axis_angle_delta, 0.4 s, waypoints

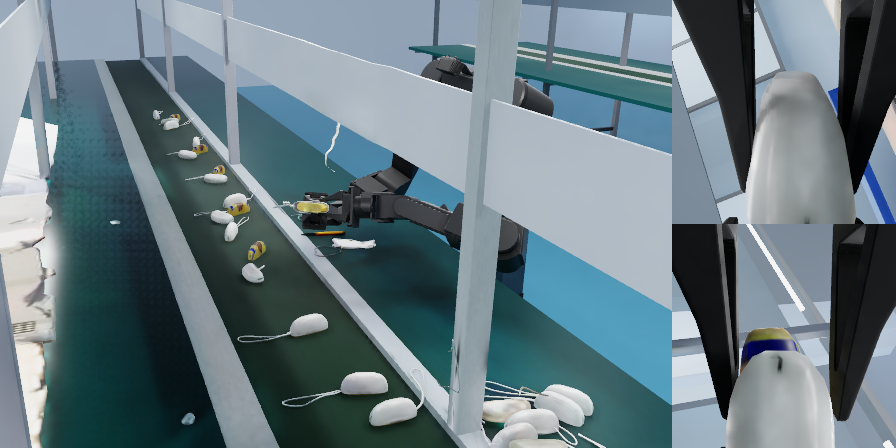R 480 9 209, 30 86 41, -21 -36 91, 29. L 467 39 221, 79 -61 -9, 17 35 -92, 33. Camera 1038 1681 808, -33 -88 -34, -94 35 0

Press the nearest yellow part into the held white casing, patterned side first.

right position: -0.1 0.0 0.4; rotation: 0.45 -0.88 0.15 0.6; gripper: 1.6
left position: 1.1 1.0 0.6; rotation: 0.22 0.31 -0.93 16.9; gripper: 3.3
